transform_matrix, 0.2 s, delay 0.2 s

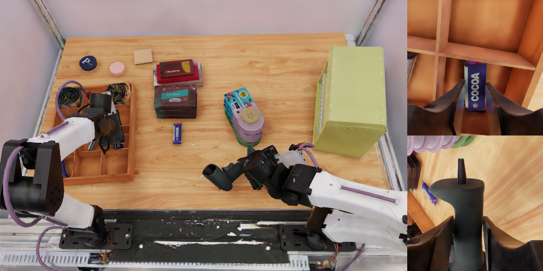R 186 -114 82, 70 16 -70, -58 -44 -68, 35. L 298 287 27, 46 7 -89, 25 -97 5, 25. Camera -187 -27 936, 48 3 -88, 1 -100 -3
right matrix: 0.417 -0.583 0.697 0.186 -0.882 -0.445 0.156 -0.114 0.219 -0.679 -0.700 0.082; gripper: 0.035
left matrix: 0.854 0.247 0.459 0.298 0.244 -0.967 0.067 0.287 0.460 0.055 -0.886 0.027; gripper: 0.025

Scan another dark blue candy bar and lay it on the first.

right matrix: 0.417 -0.584 0.697 0.186 -0.882 -0.446 0.154 -0.114 0.220 -0.678 -0.701 0.082; gripper: 0.000
left matrix: 0.867 0.235 0.440 0.288 0.259 -0.966 0.005 0.257 0.426 0.110 -0.898 0.117; gripper: 0.013
